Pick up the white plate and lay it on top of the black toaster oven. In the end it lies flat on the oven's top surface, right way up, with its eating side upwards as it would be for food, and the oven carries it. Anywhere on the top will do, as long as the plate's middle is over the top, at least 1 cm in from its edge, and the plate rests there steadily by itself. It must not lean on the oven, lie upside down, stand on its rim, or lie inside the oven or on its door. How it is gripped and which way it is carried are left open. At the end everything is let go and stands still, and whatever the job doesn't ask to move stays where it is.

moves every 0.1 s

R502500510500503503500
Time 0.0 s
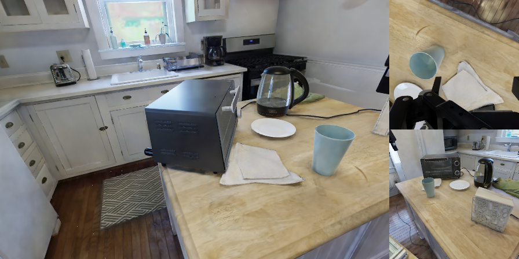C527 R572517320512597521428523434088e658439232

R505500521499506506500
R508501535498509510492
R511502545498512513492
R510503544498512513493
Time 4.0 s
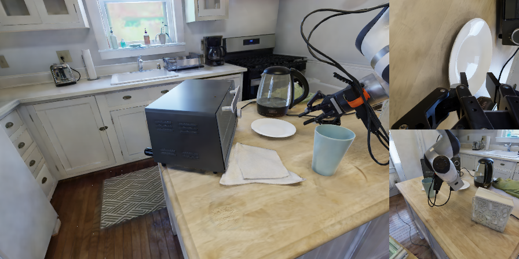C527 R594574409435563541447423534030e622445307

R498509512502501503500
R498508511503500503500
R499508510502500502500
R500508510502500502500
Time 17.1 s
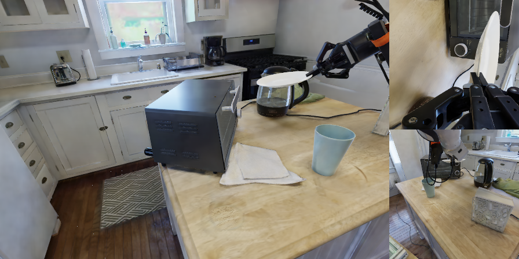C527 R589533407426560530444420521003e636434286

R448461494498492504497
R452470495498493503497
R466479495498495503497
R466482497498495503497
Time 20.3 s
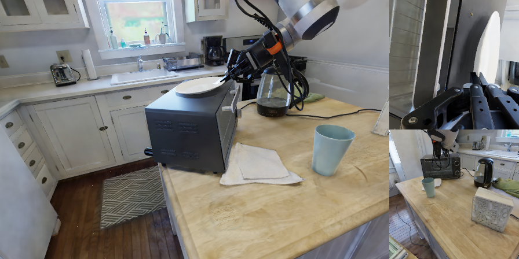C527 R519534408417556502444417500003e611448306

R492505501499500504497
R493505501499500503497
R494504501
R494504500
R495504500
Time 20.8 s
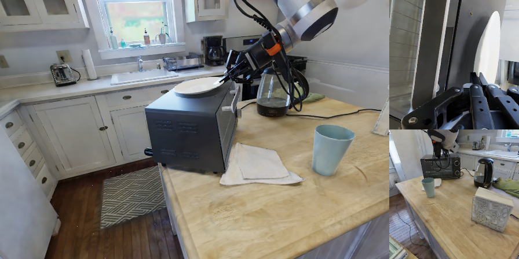C527 R518534408417555502445417500003e611449306

R495504500
R496504500
R497503500
R499502500
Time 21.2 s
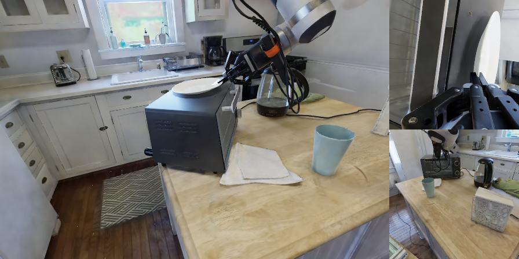C527 R517535408416554502446416501004e610449307

hold
R500501499500500500514
R500501499500500500513
R500501499500500500524
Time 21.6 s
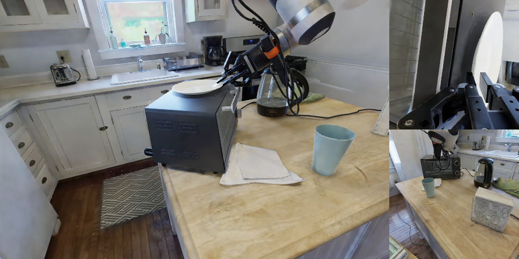C527 R517536408415553501447415501015e610450307

R500498500501500500515
R507497500501500500512
R515499500500500499505
R530491499
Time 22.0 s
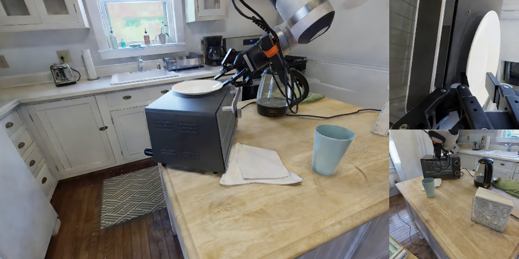C527 R516535409415553501447415501029e610450307

R543481497
R551465494500500499532
R554450489500500499532
R545440485500499499540
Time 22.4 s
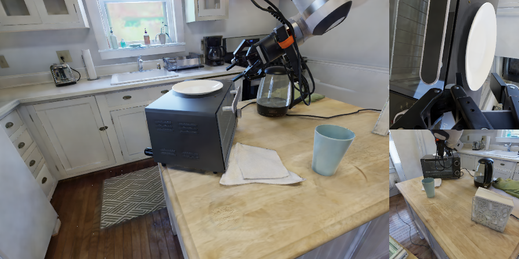C527 R527530412415552502448415500040e615447307

R536438482499499499540
R523456481498500499539
R515475482497500498530
R510492483496500498520
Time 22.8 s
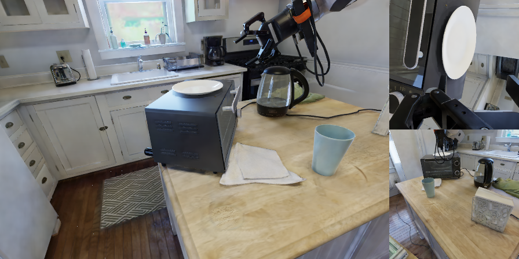C527 R534514411414551503449414498081e620442301

R509499485496500497512
R508500487497500497500
R508498488497500498500
R507495489
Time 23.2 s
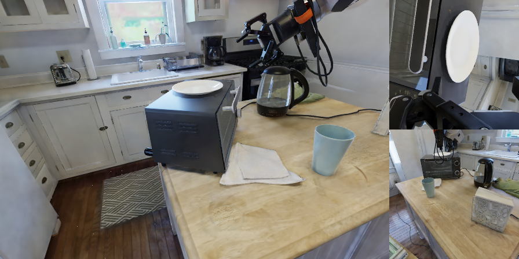C527 R535515410415553501447415500088e621442300

R505494491
R504495494
R501498497
hold
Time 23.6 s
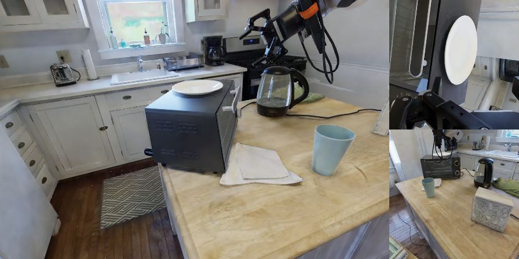C527 R536513408415553501447415501088e622440298

R499502501
R499503503
R499502503
R499501504
R499501503
R499501503
R499501503
R499501503
R499501503
R499501503
R499501503
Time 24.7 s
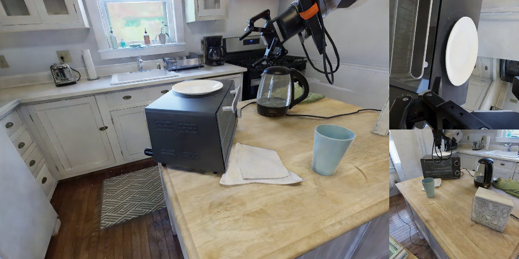C527 R536514407415553501447415501088e622440298

R499500503
R499500503
R499499503
R499499503
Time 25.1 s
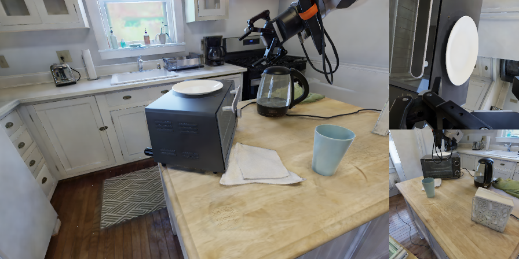C527 R536514408415553501447415501088e622440298

R499499502
hold
hold
hold
